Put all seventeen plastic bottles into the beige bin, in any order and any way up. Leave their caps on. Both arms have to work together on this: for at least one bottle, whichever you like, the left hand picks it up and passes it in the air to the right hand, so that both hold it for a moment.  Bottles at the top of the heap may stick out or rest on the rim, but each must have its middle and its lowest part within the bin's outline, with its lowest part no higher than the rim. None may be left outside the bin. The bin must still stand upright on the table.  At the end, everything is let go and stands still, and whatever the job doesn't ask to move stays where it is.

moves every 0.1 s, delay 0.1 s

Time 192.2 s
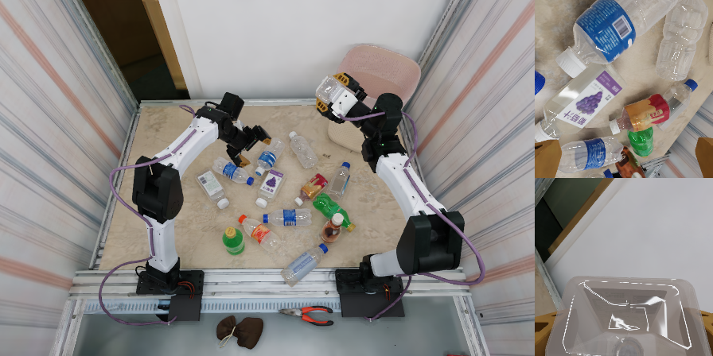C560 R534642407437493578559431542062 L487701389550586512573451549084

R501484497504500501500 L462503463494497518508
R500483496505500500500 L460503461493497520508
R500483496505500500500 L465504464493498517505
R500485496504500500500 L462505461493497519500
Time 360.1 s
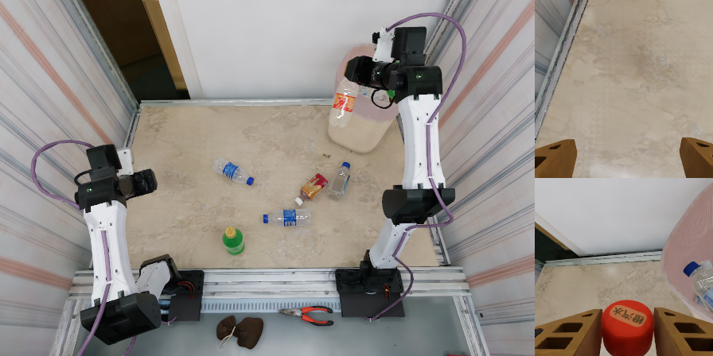C560 R552637418466555576591538514029 L403681352480581556595500533063

R501478508510500502500
R501478508510500502500
R501479507509500501500
R501481506508500501500
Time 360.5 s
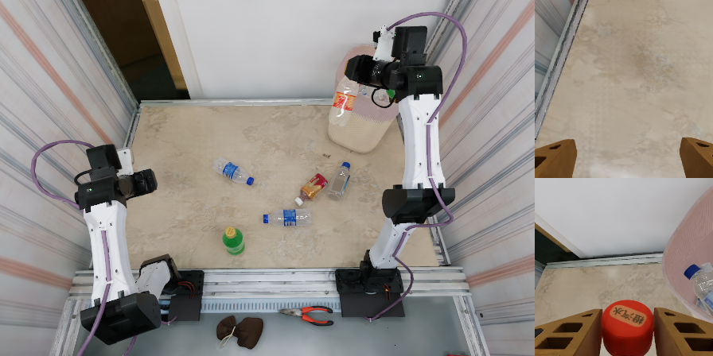C560 R552636419465554577591538514029 L403681352480581556595500533063

R500484505507500501500
R500489504505500501500
R500495502
hold
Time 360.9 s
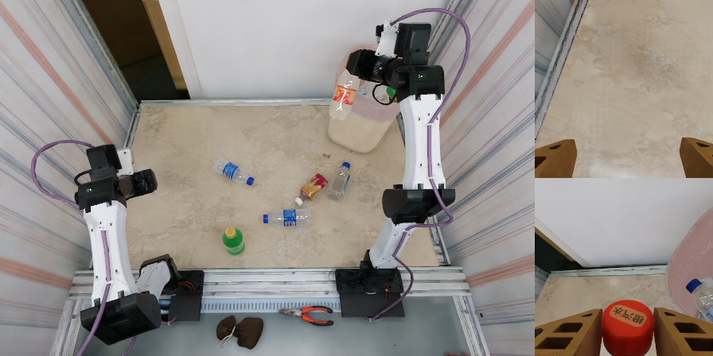C560 R553632420465548580591538517029 L403681352480581556595500533063

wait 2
R500502499
R500502499
R500502499
R500502499
hold
R500502499
R500502499
hold
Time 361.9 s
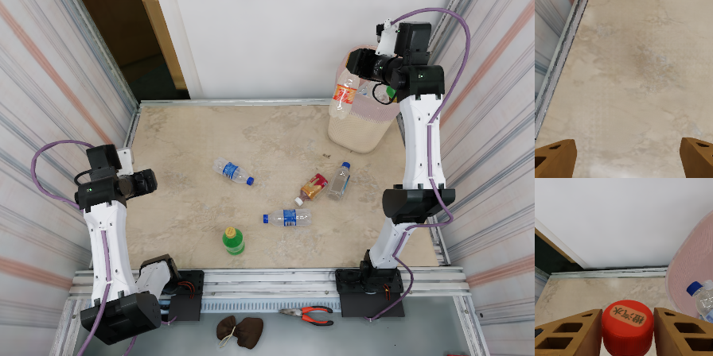C560 R553631421465548580591538517029 L403681352480581556595500533063

hold
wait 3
R510488509505504501500
R521477520510508502500
R530471528513511503500
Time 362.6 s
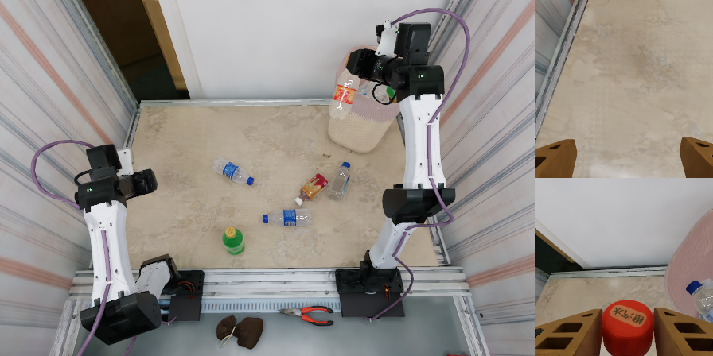C560 R554631421465547581591539516029 L403681352480581556595500533063

R535469535514513503500
R532477534511512503500
R532483536510513503500
R535487536510514504500
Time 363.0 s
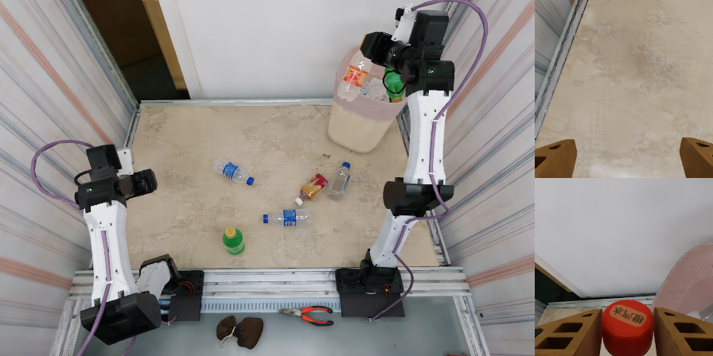C560 R563622429472535589590541512029 L403681352480581556595500533063

R538486537511515504500
R529488528509512503500
R528494530508512502500
R528502532507513501500
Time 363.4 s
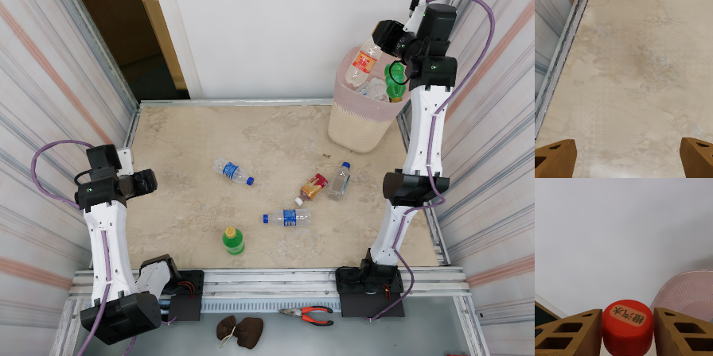C560 R572619439481527594589544505029 L403681352480581556595500533063

R532505538508514501500
R533516541506514501500
R531522541504514501500
R528525539503513500500
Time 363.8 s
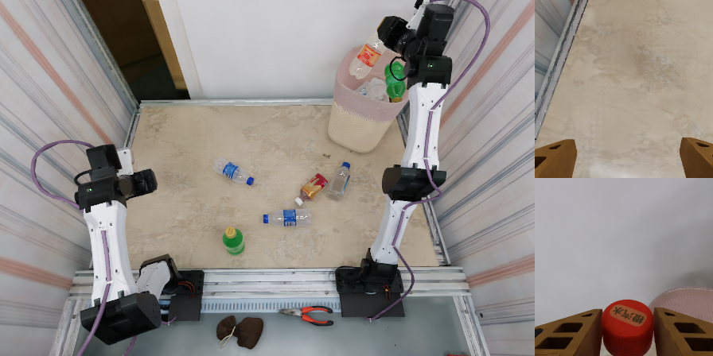C560 R580622448490523597589546499029 L403681352480581556595500533063

R524531538502512500500
R523535537501512499500
R522535535501511499500
R520537536501511499500
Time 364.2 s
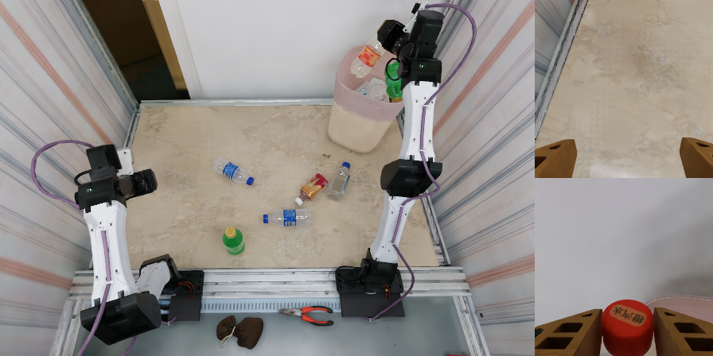C560 R584630456496523597589546492029 L403681352480581556595500533063

R519543536500511499500
R516539530499510499500
R513540528499509499500
R510539527500509499500
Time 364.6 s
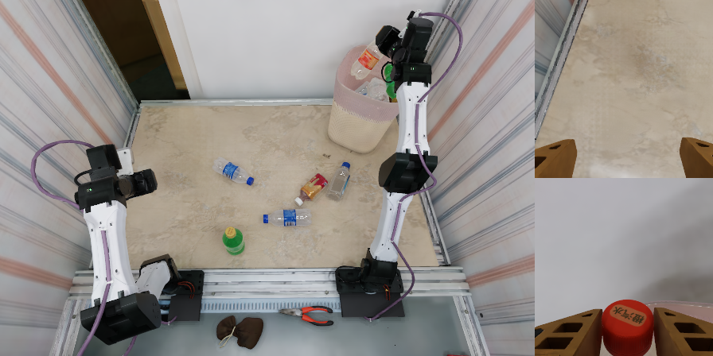C560 R588640464503524597588546486029 L403681352480581556595500533063

R509539527500509500500
R507541527500508500500
R501544524497506500500
R497545521495504500500
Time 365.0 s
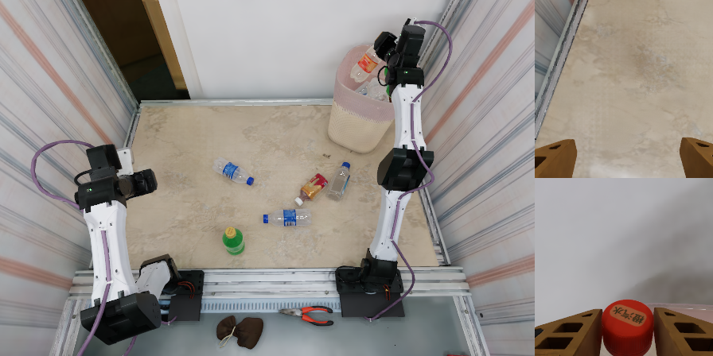C560 R591649470508525597587546481029 L403681352480581556595500533063

R496533515496503500523
R498523510498503500523
R499512506500503499514
R500510505500503499500
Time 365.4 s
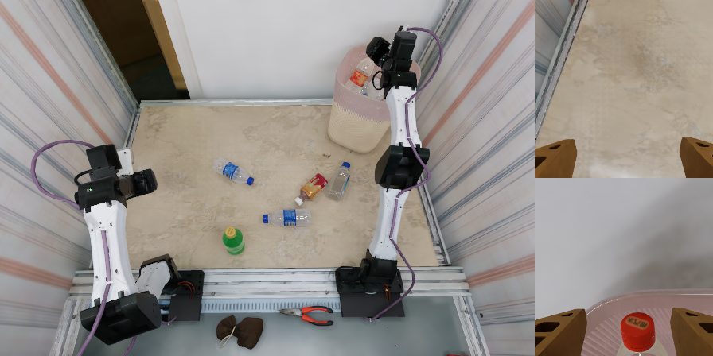C560 R590657473509528595586546479051 L403681352480581556595500533063

R501502494496502498500
R503493484494502498500
R500487471490500494521
R496479459488498491521
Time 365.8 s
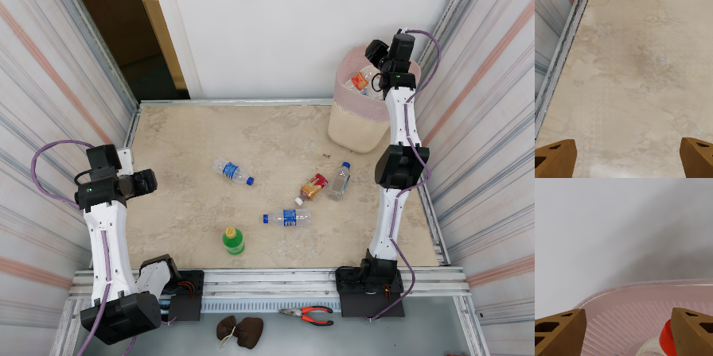C560 R590660472509532594586545477057 L403681352480581556595500533063

R493474458489497490510
R491473455489496488521
R490481454487496486521
R488490452484495485511
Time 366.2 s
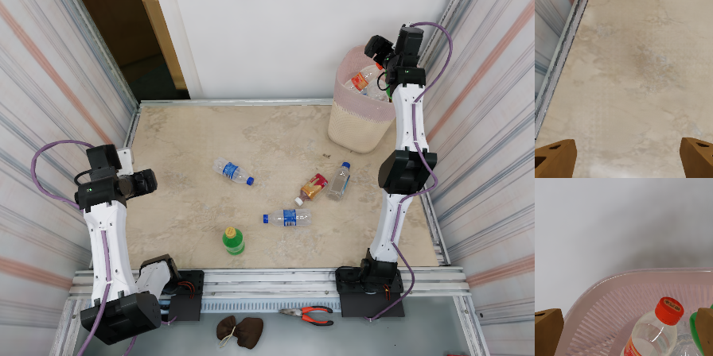C560 R589652461509538592590537476087 L403681352480581556595500533063

R486493450483494484500
R485494449483494484500
R486494447483494483500
R491498459486497487500
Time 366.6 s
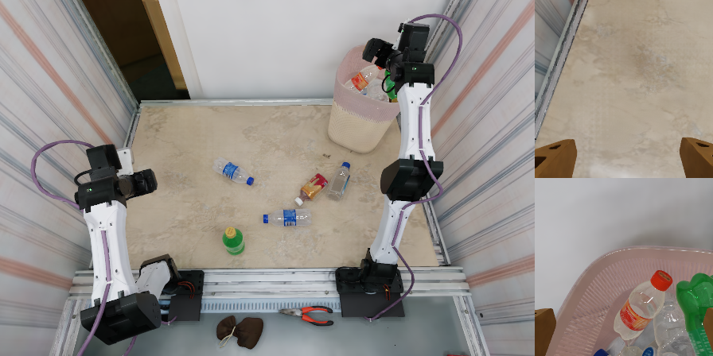C560 R585647449507547588595524479092 L403681352480581556595500533063

R492498458487497486500
R493497456487497486500
R492493452487496485500
R492492456489497486500
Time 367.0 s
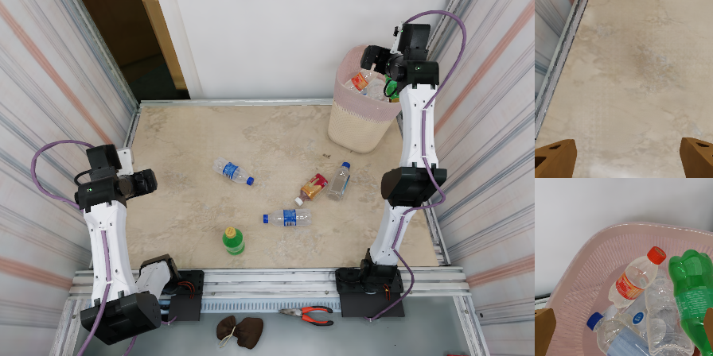C560 R581646438508554584598513482092 L403681352480581556595500533063

R488484453491495485500
R484475449493493483500
R488477458495494486500
R495481469497497489500
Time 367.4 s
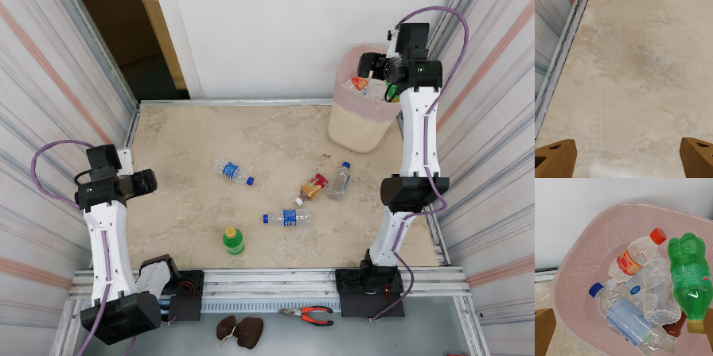C560 R576642428508559580599502489092 L403681352480581556595500533063

R502491480497500492500
R504500487496501494500
R503501489496501495500
R503500491497501495500
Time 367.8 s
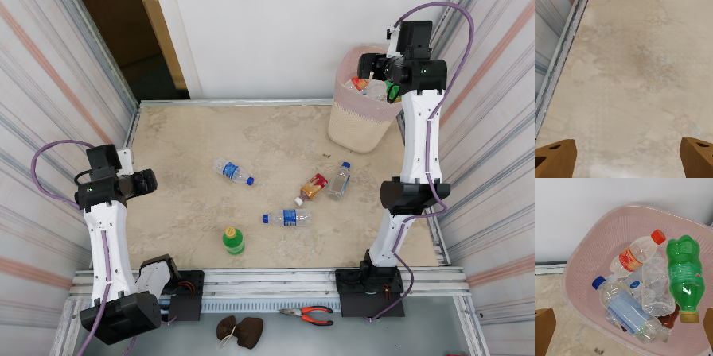C560 R575639423509559580600498491092 L403681352480581556595500533063

R502498492498501496500
R501500496
R500501498
hold
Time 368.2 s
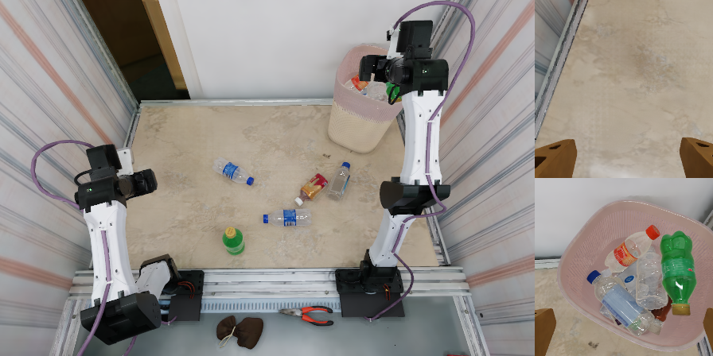C560 R576638421512560579599494490092 L403681352480581556595500533063

R500502501
R499501502
R499501502
R499501502
R499501502
R499501502
R500501502
R500501502
R494512494497506501500
R488523485494511501500
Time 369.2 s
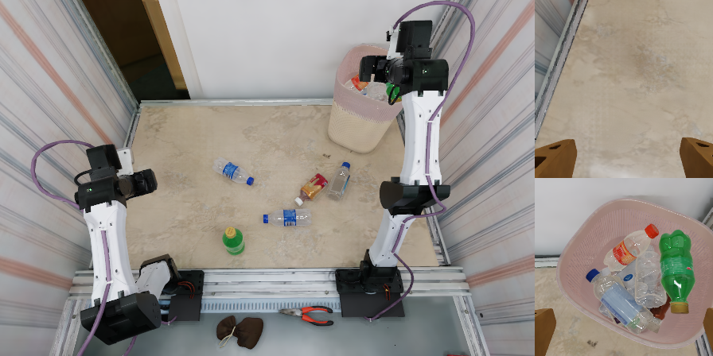C560 R576639421512561579599493490092 L403681352480581556595500533063

R489519486495511501500
R489509483499512503500
R491506480501514504500
R487514475498515505500
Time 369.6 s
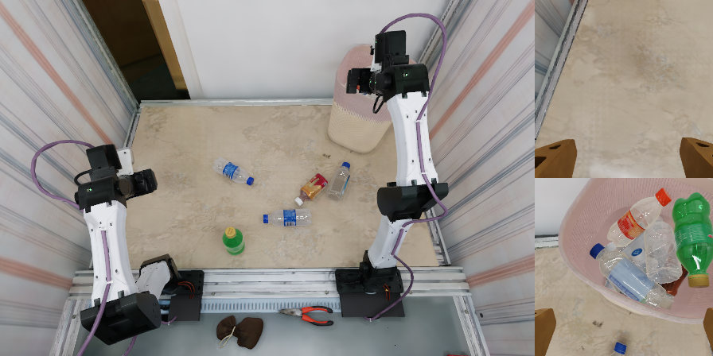C560 R570650416517569570598491485092 L403681352480581556595500533063

R489508482500512505500
R490511483500513505500
R492517479498514504500
R487522474496515504500
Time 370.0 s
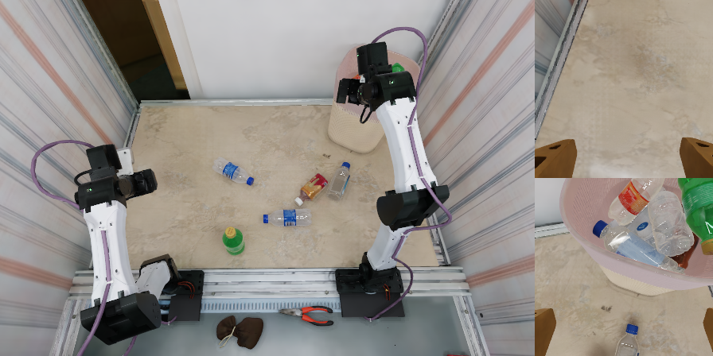C560 R564656411521573565597493476092 L403681352480581556595500533063

R488515478498513504500
R491518477498514504500
R493522473496515504500
R489526469495515504500
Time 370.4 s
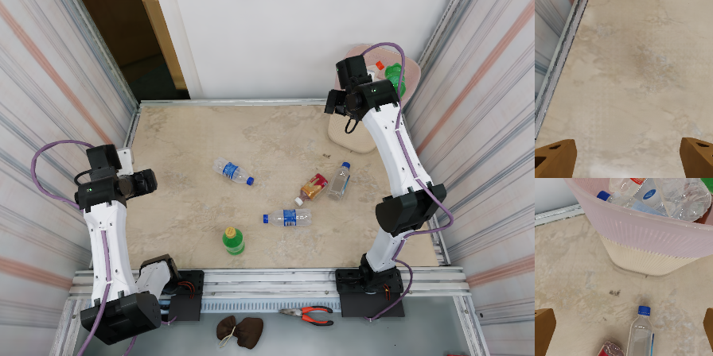C560 R558664405524577559595495468092 L403681352480581556595500533063

R492519474496512504500
R494522473495513504500
R494524472495514504500
R489529468494514504500
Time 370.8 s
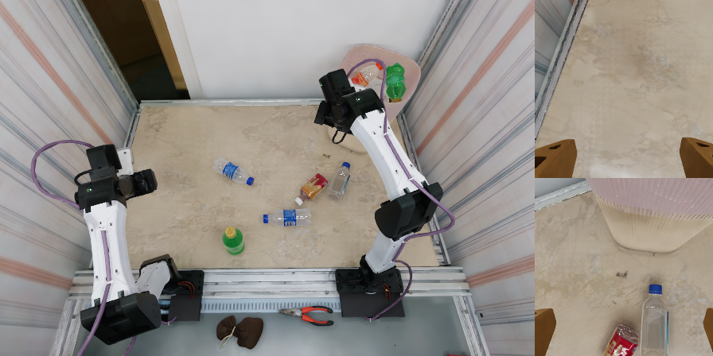C560 R551673399525581553591499459092 L403681352480581556595500533063

R493522472495512502500
R494523472495513502500
R495524472495514502500
R491531468494515502500
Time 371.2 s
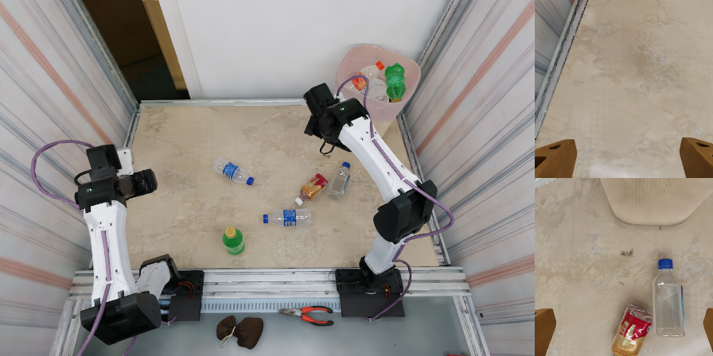C560 R544682393525585547588501452092 L403681352480581556595500533063

R496522474495512501500
R497522475495513501500
R497525474494514501500
R492534469492514501500
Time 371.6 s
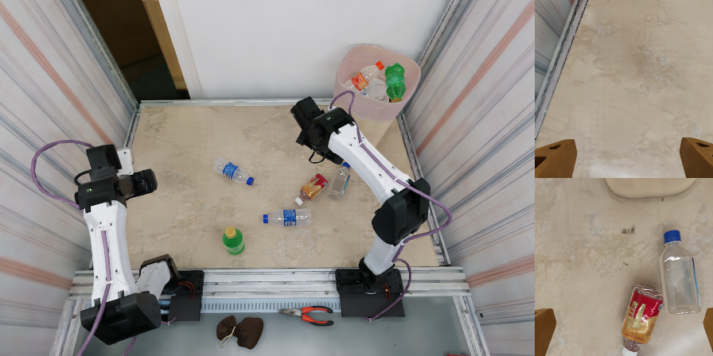C560 R539688388525587543584503446092 L403681352480581556595500533063

R494531472492511501500
R494534473491512501500
R491537475491513502500
R487540475491513503500
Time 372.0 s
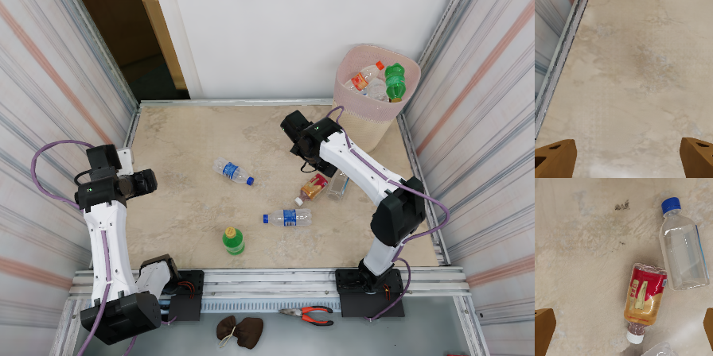C560 R535695381526589537579503438092 L403681352480581556595500533063

R488539478491511503500
R495537482492510501500
R500533486494508500500
R503530488494507499500
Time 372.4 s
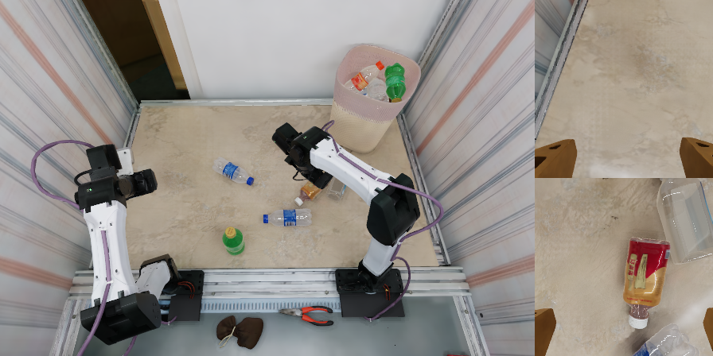C560 R531704376525592531574503432092 L403681352480581556595500533063

R504528489494505498500
R503525490494505498500
R504523490494504498500
R504522490494503497500
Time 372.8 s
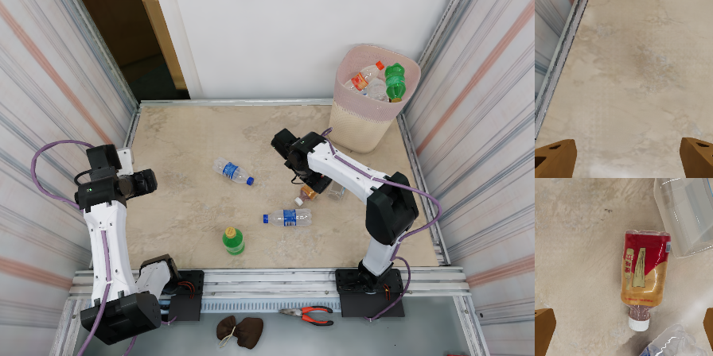C560 R531708375526592529571503430092 L403681352480581556595500533063

R505522489494503497500
R505522489494503497500
R505521489494503497500
R505517490494503497500
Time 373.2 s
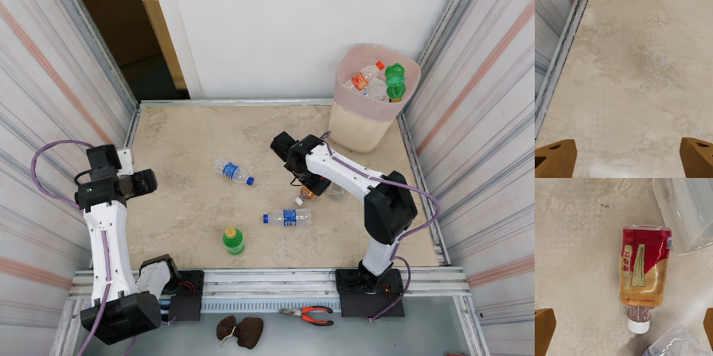C560 R531711375526592528570502429092 L403681352480581556595500533063

R505515490495502497500
R506513490495502497500
R506513490494502497500
R506512490494502497500
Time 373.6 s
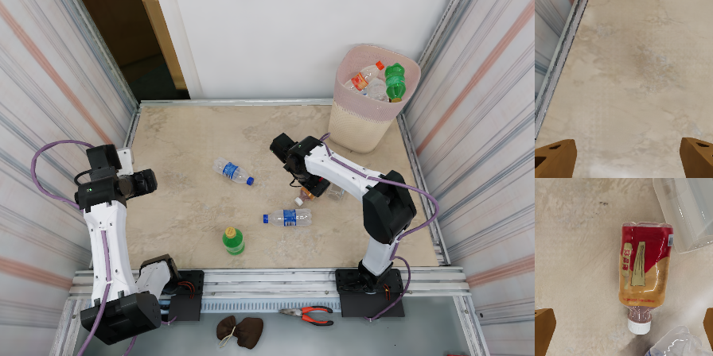C560 R531713374526592528570502428092 L403681352480581556595500533063

R506511490494502497500
R506510491495502497500
R506507492496501497500
R505504494497501498500
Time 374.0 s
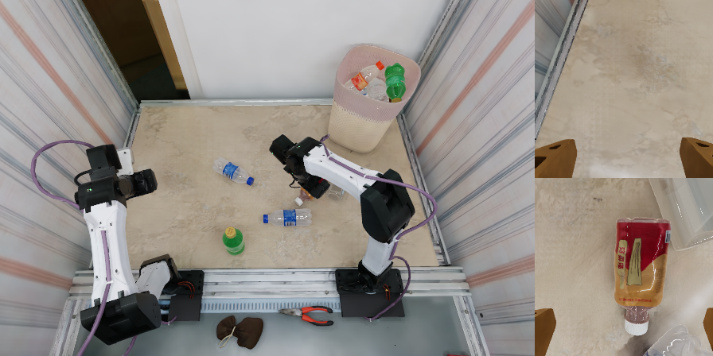C560 R531715374527593526569500427092 L403681352480581556595500533063

R504502495497500498500
R504501496
R503500497
R502499498
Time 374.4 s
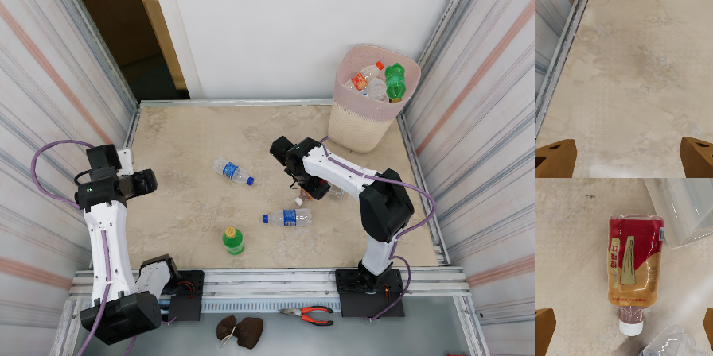C560 R532716372528593524568498427092 L403681352480581556595500533063

hold
hold
hold
hold
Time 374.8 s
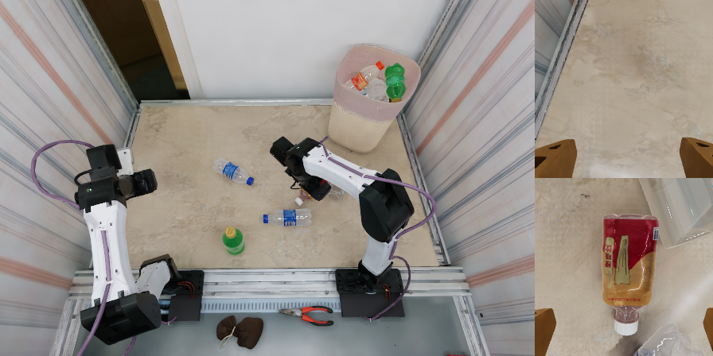C560 R532716372529593523568496427092 L403681352480581556595500533063

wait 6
R499511510504501503495
R498524519506503505495
R497524518506503505492
R500529517505502504494
R501529515505502503500
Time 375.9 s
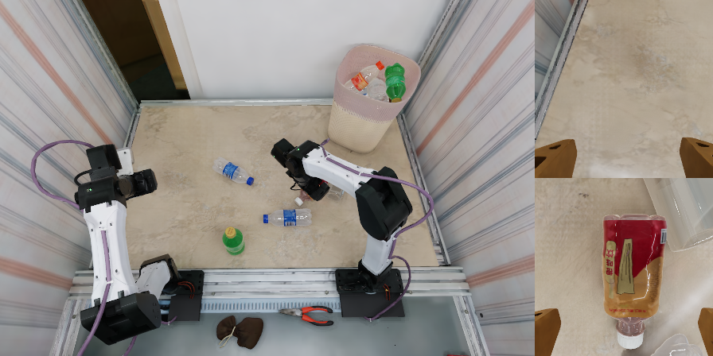C560 R533721374529593523567498426084 L403681352480581556595500533063

R503530513504501503500
R503530512503501502500
R502526512503500502500
R501523512504499502500
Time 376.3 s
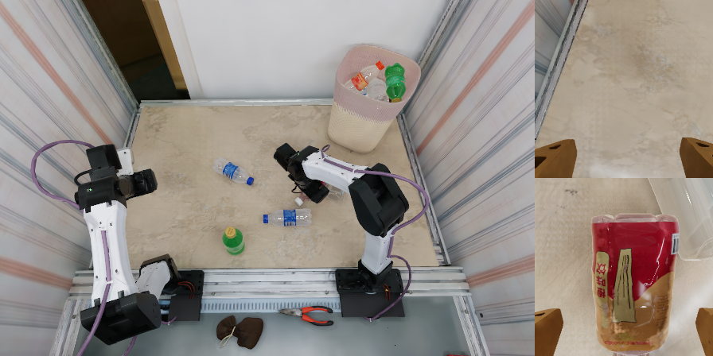C560 R535729375529593522566498425082 L403681352480581556595500533063

R503521508502499501500
R506520505
R504514504501500501495
R502510504502500501495
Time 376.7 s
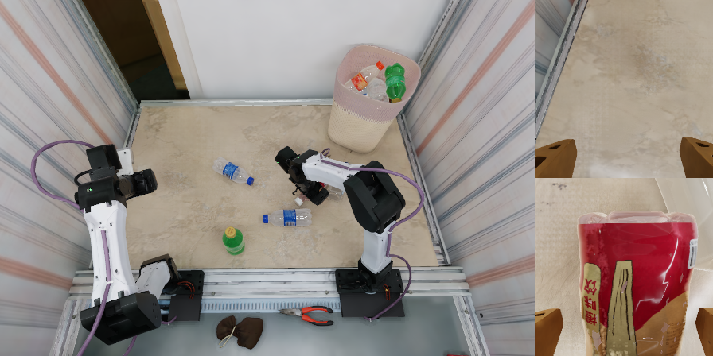C560 R536735375530593522566496425081 L403681352480581556595500533063

R499506506502500501492
R499504506503499502492
R499504505503499502492
R499503505503500502492
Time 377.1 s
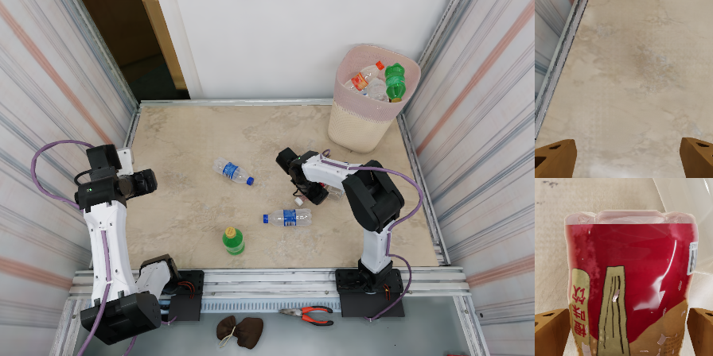C560 R536736375530593521566496425070 L403681352480581556595500533063

R500502504502500501492
R500500504502500501492
R501500502501500500492
R501500500500500500492
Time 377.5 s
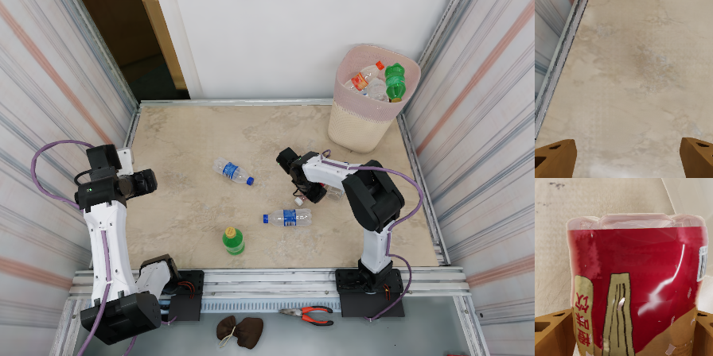C560 R536737377529593523566498425059 L403681352480581556595500533063

R501499500500500500492
R500499500500500500492
R501499500500500500492
R500499500500500500495
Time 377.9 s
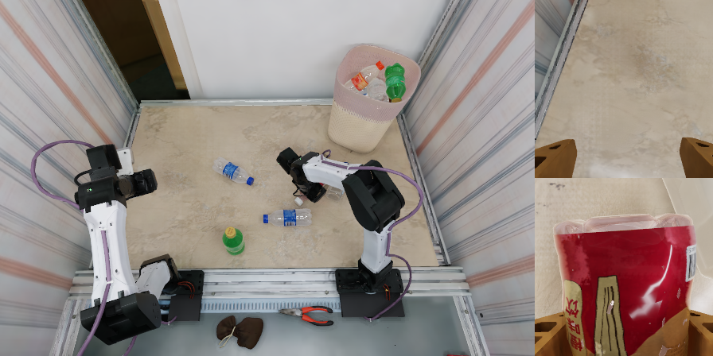C560 R536737377529593523566498425054 L403681352480581556595500533063

R500499500500500500506
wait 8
R506487493497500497500
R512474487494500494500
R514457494496499493500
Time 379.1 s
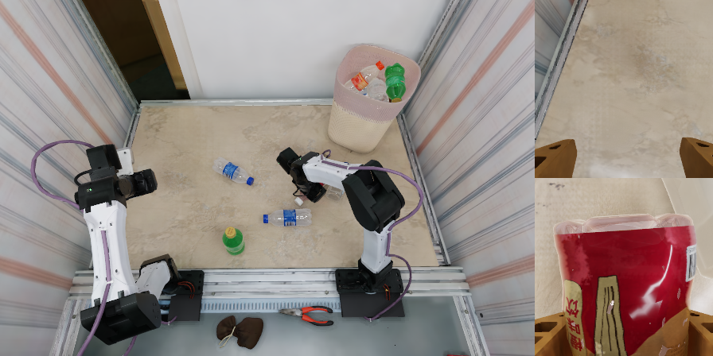C560 R537737376530593522566497425053 L403681352480581556595500533063

R513441505501497494500
R514428518507495494500
R518423522509493493500
R522423524510491492500
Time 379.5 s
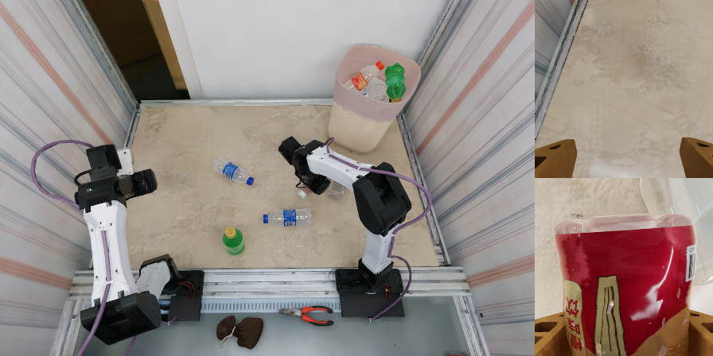C560 R538722379531592524568497427053 L403681352480581556595500533063

R524424524510490491500
R524424525510489491500
R523424527511488492500
R523424529512488493500
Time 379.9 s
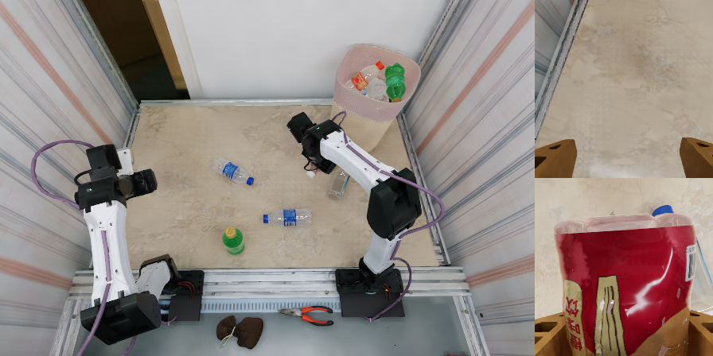C560 R544699391531587538574503433053 L403681352480581556595500533063

R523423530514487493500
R524423531514487493500
R524424530514487492500
R525428529514488491500
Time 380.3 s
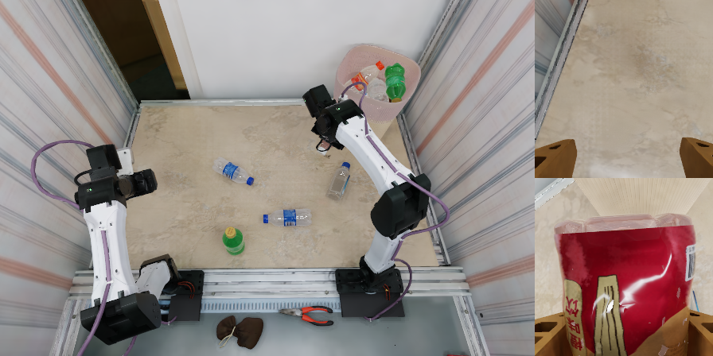C560 R549681401529581551581508441053 L403681352480581556595500533063

R525436528512488491500
R517459519508491492500
R508479512504494494500
R499497506500496496500
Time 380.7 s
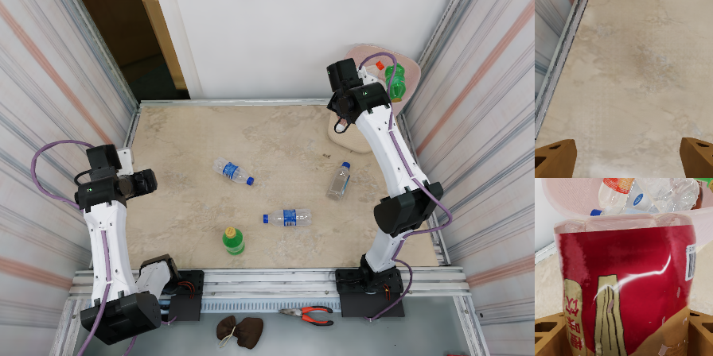C560 R558662408529573562586509449053 L403681352480581556595500533063

R496498506500497498500
R496498506
R495497505
R496497504
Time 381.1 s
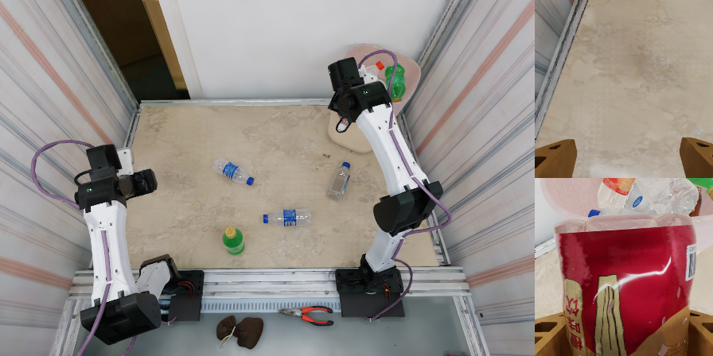C560 R558663409529573562587506451053 L403681352480581556595500533063

R497496502
R497497502
R497498502
R498500501
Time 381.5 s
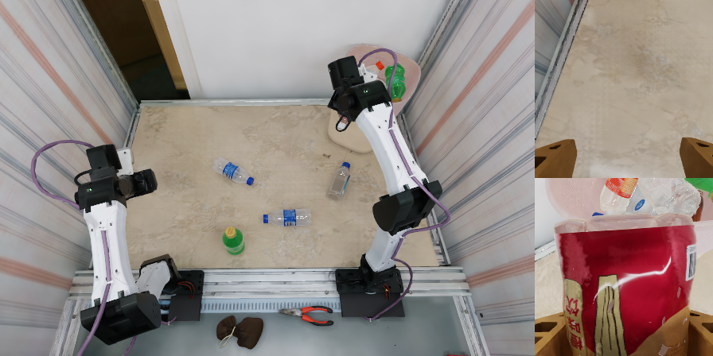C560 R557662409529572563587507451053 L403681352480581556595500533063

hold
hold
hold
R503489512505499501500
R507477523509497503500
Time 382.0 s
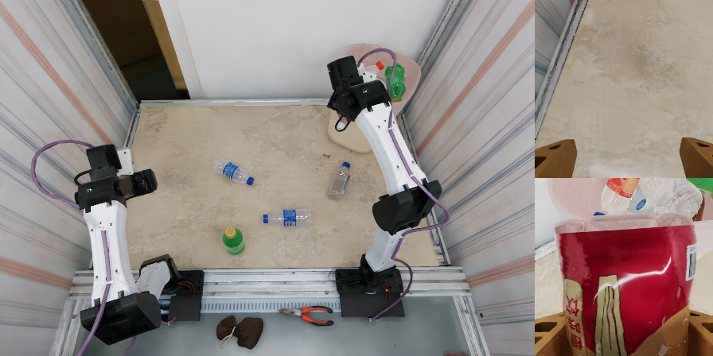C560 R557662410529572563587507452053 L403681352480581556595500533063

R515464535513496503500
R522456542516495504500
R528454547517494502500
R529455550518493501500
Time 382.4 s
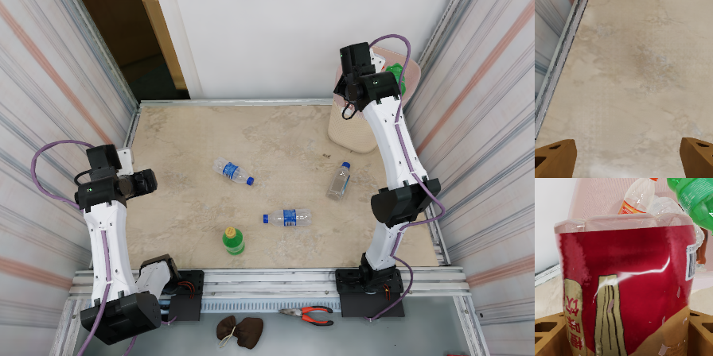C560 R562652418526566571588513455053 L403681352480581556595500533063

R525464549517492500500
R522474547515492499500
R519480544513492499500
R516487546513493499500
